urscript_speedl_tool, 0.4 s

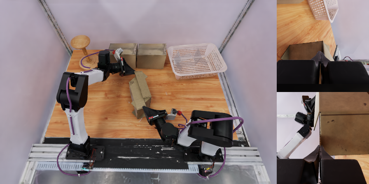R 27 722 326, -36 4 93, 0 100 -4, 2. L -35 716 566, 92 24 30, 34 -88 -34, 0. Camera 859, -1 86 51, 100 2 0

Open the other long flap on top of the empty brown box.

speedl(in_tool([0.003, 0.004, 0.000, -0.02, 0.00, -0.01]), a=5) # right
rq_move(255) # right
speedl(in_tool([-0.003, 0.041, 0.051, 0.00, 0.00, 0.00]), a=5) # left
rq_move(255) # left
